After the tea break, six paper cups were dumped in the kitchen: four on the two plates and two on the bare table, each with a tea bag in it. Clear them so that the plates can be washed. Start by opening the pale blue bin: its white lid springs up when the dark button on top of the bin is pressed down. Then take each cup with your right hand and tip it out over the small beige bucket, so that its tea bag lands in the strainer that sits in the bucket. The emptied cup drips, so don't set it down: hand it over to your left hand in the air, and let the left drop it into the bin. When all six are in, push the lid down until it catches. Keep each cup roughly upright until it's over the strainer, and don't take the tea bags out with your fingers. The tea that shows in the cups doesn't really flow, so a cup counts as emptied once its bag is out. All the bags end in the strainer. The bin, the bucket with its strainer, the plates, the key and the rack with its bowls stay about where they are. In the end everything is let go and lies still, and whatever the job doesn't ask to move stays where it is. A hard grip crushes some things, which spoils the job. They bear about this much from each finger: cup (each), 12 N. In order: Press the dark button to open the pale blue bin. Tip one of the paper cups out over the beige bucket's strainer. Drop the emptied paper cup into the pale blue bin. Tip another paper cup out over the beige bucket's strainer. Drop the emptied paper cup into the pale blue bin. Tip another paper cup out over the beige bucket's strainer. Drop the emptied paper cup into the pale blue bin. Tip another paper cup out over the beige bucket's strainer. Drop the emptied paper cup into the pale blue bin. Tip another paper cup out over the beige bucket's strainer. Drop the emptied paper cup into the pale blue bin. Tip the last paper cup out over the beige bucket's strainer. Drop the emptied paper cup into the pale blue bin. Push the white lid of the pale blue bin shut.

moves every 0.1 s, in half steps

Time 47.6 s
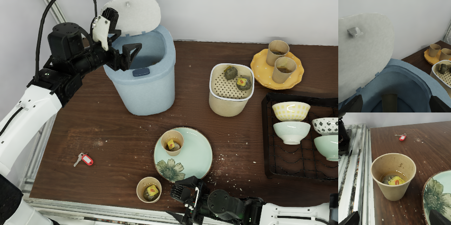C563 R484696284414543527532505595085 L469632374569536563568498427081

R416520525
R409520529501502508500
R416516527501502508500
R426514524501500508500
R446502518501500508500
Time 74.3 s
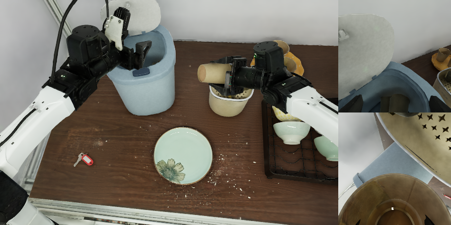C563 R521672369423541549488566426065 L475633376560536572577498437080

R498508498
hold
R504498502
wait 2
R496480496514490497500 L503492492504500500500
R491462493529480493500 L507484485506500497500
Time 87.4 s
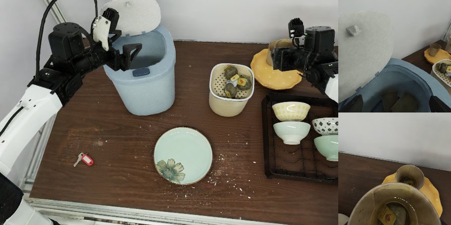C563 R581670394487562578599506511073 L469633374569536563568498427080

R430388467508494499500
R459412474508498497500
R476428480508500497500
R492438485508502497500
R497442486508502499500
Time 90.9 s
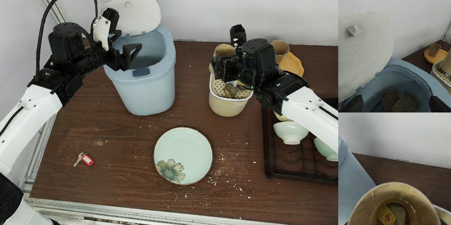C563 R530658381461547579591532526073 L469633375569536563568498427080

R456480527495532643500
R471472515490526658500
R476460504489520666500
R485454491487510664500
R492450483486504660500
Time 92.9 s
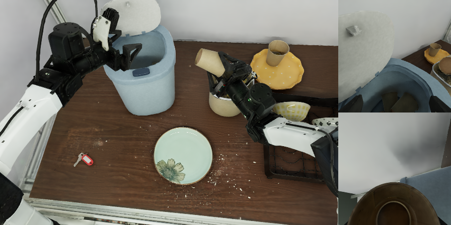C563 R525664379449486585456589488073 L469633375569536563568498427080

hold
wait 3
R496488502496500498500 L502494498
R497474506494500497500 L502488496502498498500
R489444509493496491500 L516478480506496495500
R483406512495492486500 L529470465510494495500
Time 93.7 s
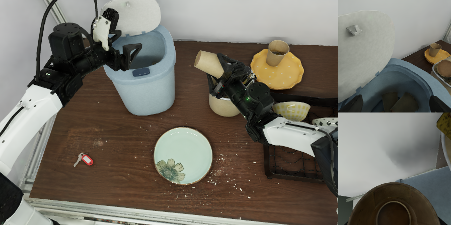C563 R524667380448492585459590483073 L469634374568536563569498427080

R468366497505474469500 L546466439511492493500
R458342478513460454500 L565450413517494488500
R444372445521430431500 L576442398519494486500
R438420424523410413500 L574444396520492484500
R446456407531390414500 L574452400516490484500
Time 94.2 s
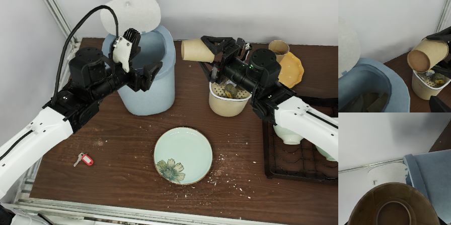C563 R512645376424504564492598484073 L485633356571532563566500425080

R455474396534378422500 L572466402515488486500
R472472404535384446500 L562468413513490487500
R486482423533396465500 L548470421511490487500
R498506444520424478500 L527470445509490489500
R508508463511448487500 L512468463507492489500
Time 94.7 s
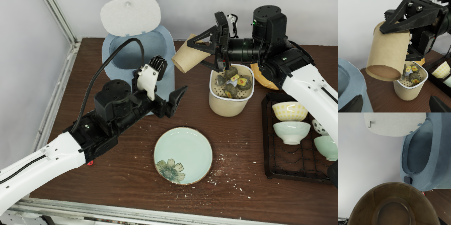C563 R503636367403518516520597512073 L499634340573527563565501424080

R513504471503470494500 L500468480505492491500
R516490478504482498500 L491470491505492491500
R516484484504490500500 L491470493505494493500
R515480490504494500500 L491470491505496493500
R516480494 L493470491503496494500
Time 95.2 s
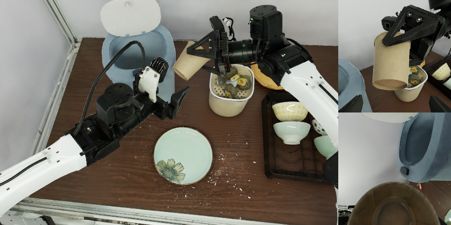C563 R503639364402521507521597514073 L499634339572526565567501426080

R516478494 L493470491503496494500
R514480497 L495474490503498494500
R510486497 L495482494
R506492495 L498492498
R502492496
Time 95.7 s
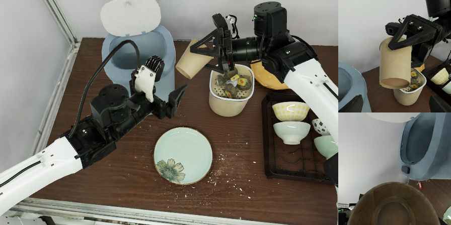C563 R504637363402521506521597515073 L498629338572523566568500426080

R500492496 L502506502
R500492498 L502506502
R500492498 L502506502
R500492498 L502506502
R500492498 L502506502
R500492498 L502506502
R500492498 L502506502
R500492500 L502506502
R500494498 L502506502
R500494498 L507506507
R500494498 L513506513
R500494500 L525510528
R500494500 L536510541
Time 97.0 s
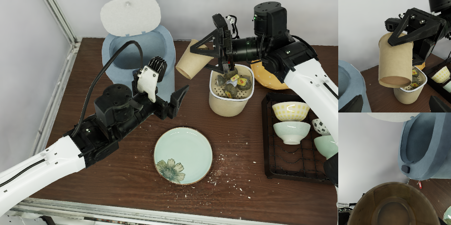C563 R504637363402521506521597515073 L499631339571524566568500427080

R500494500 L546502554
R500494500 L548490557506500495500
R500494500 L543480552505500493500
R500494500 L535476545505500493500
R500496500 L520474534505500493500
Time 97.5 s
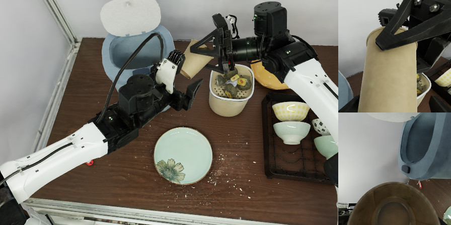C563 R504637363402521506521597515073 L509637347571527565568500427080

R500496500 L511472525505500493500
L504474518506500495500
L504472516506500495500
L501474514506500495500
L501474514506500495500
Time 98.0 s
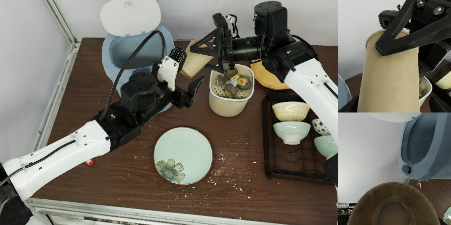C563 R504636363402520506521597516073 L509636348571526566568500427080

L501476514504500496500
L501478512
L501480510
L501490506
L502496502
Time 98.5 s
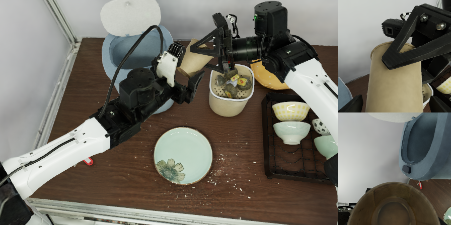C563 R504636363402520506521597516073 L509633350571523567569500427080

hold
hold
hold
hold
L500500500500500500476
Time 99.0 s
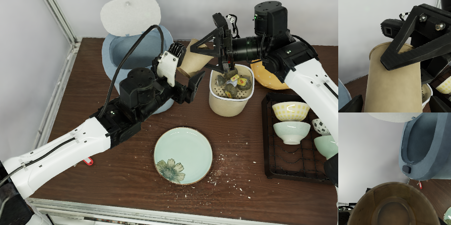C563 R504636363402520506521597516073 L509633350571523566568500427076

L500500500500500500476
L500502500500500500484
hold
hold
L502502498
R500500498500500500521
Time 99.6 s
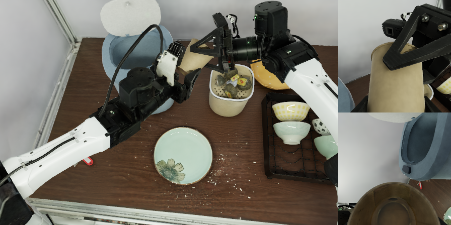C563 R505636363402520506521596516076 L509633350571523566568500427059

R500500500500500500521
R500502500500500500515
hold
R498506500
R500506500
R498506500 L491502509500498502500
R500506500 L482502518500496500500
R504508500496498498500 L458506538498490504500
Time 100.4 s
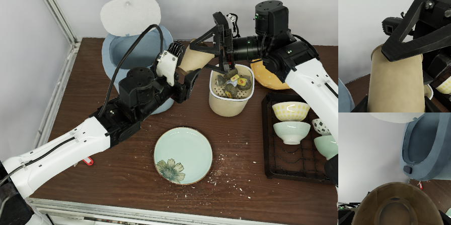C563 R505635363402520506521596517093 L509633351571523566568500427059

R510510499 L433512557495486507500
R534510515 L405514576489484511500
R559512530498498496500 L388514584483486514500
R593520567509512487500 L380504581482490516500
R612540597522524478500 L377494575483494514500
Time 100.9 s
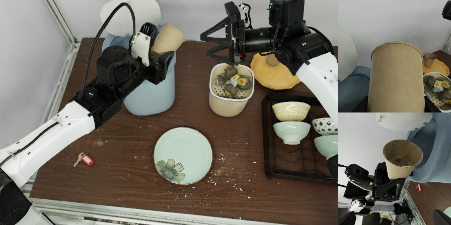C563 R511630366402519509521596520093 L492634366563528572576498435059

R617582619534542458500 L395498557485498514500
R614616631542558443500 L414506543487500511500
R617644625545566425492 L448514521489502509500
R626660614545570411492 L471514509493504507500
R646650592546568403494 L488514501495504507522
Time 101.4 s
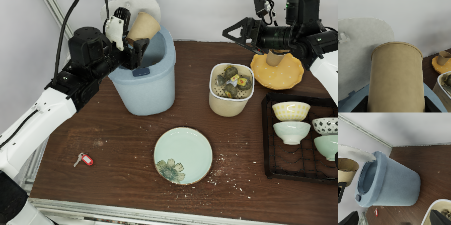C563 R536647388423544547560575529086 L475632376559534573578498438061

R663622576550564398500 L496508498496504504522
R668600565549554407500 L494508499496502504516
R669594565543548413500 L494508499496502504500
R666600566537540430500 L492508501496500504500
R662606566532534440500 L492508501496500504500
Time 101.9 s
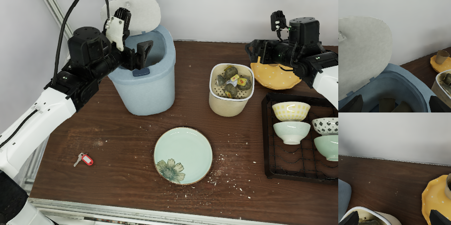C563 R564667396466558574593531519086 L475632376560534572577498437080

R656608552527528451500 L492506501
R649608543524524457500 L494504501
R623608528515520466500
R600608516507516473500
R565590509502510480500
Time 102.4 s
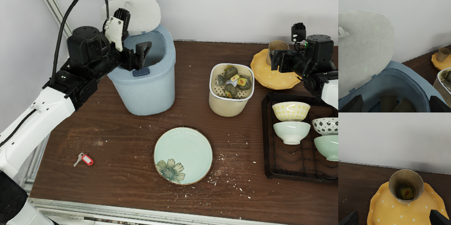C563 R587679400488553584599511508086 L475633376560536572577498437080

R541578504497506486500
R524564504495504488500
R518558502493504493500
R518562498491504493500
R518566498489504493500
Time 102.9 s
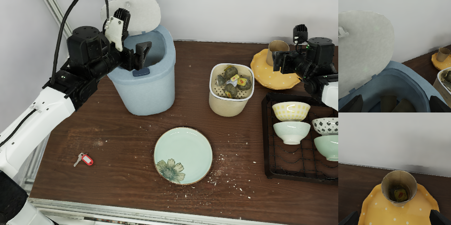C563 R589680401490551585599508507086 L475633376560536572577498437080

R518566496489504493500
R518568496489504493500
R516562494489502495500
R512542497492502497500
R506512499
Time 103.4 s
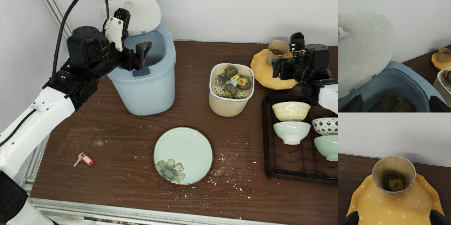C563 R591690400492556583600505506086 L475633376560536572577498437080

R500492502
R498488502
R498488502
R498488502
R498488502
R498490502
R498490502
R498490502
R498490502
R498490502
R497496508
R496500517
R494516537
R494532555
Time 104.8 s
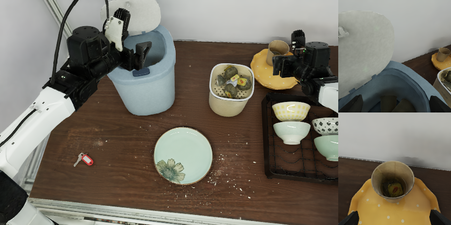C563 R592688403493554584600505506086 L475633376560536572577498437080

R491566567
R491590569494500501500
R492588563494500501500
R494574557
R494552539
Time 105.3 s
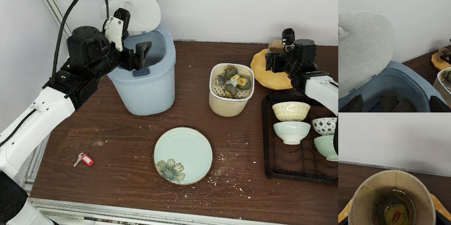C563 R591700416492554584600505506086 L475633376560536572577498437080

R495538529
R495532513
R496528504494500501500
R498532498492500499500
R498532496492500499500
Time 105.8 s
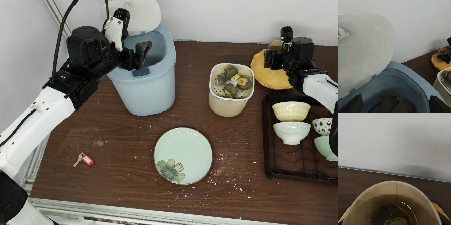C563 R590700419492552585600505506086 L475633376560536572577498437080

R498532496492500499500
R498532496492500499500
R498530496492500499500
R498522496494500501500
R498508498
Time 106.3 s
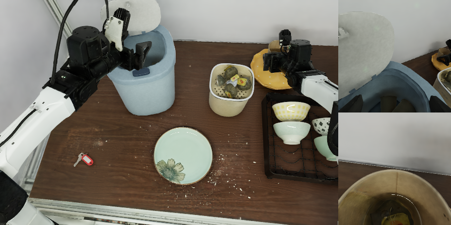C563 R590705419493556583600505506086 L475633376560536572577498437080

hold
R498492502
R498492502
R498494500
R498496500
R498496500
R498496500
R498496500
R500496500
hold
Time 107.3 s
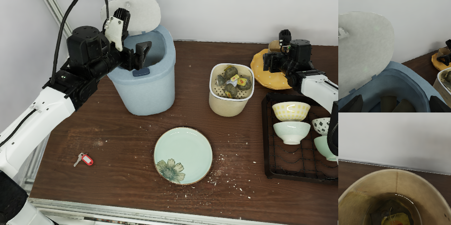C563 R590705419493556583600505506086 L475633376560536572577498437080

R500496500500500500476
R498496500500500500476
R498496500502500500484
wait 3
R502492500
R502486500
R500460496
R495436492
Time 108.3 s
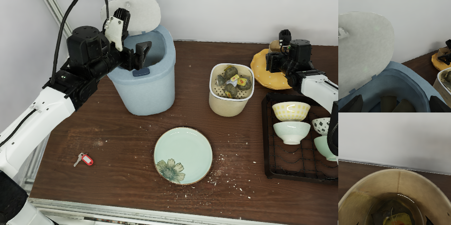C563 R590705419493556582600505506064 L475633376560536572577498437080

R486392485
R480352478504498500500
R465310469510496501500
R450288463516494502500
R432298449518494502500
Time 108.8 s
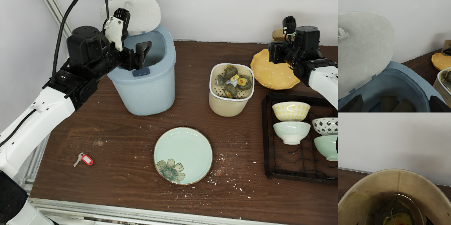C563 R586682414491554584600505508064 L475633376560536572577498437080

R423318437516494502500
R420368428510494501500
R421418420502492502500
R439470430494494501500
R452498445492496499500
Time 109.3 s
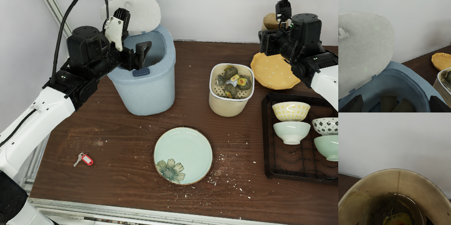C563 R569657403484545588599505516064 L475633376560536572577498437080

R476506466492500499500
R496506476494502499500
R504498483
R507494487
R507492487
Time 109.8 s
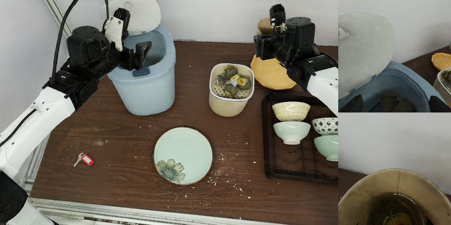C563 R566659401483548586599504517064 L475633376560536572577498437080

R507492487
R507492487
R503490492
R502494496
hold
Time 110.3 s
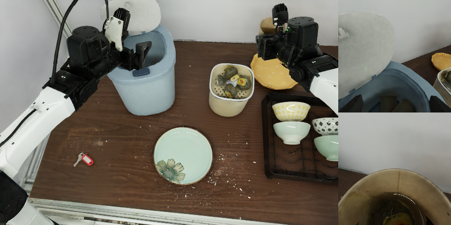C563 R567657400484548586599505515064 L475633376560536572577498437080

R500506502
R498506502
R498504502
R498504502
R498504502
R500504502
R500504502
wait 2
R489498495502498500500
R479492488504496502500
R453490475504490502500
R430482461506486501500
R404474445510480503500
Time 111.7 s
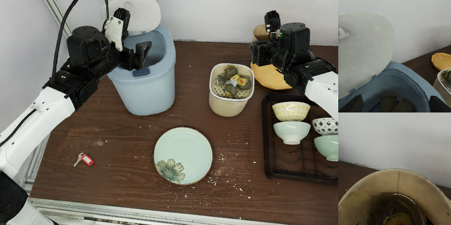C563 R560661396481551584598504520064 L475633376560536572577498437080

R391468437513478505500
R387470433513476505500
R387476435511476505500
R392478443510484519500
R396478450507490533500
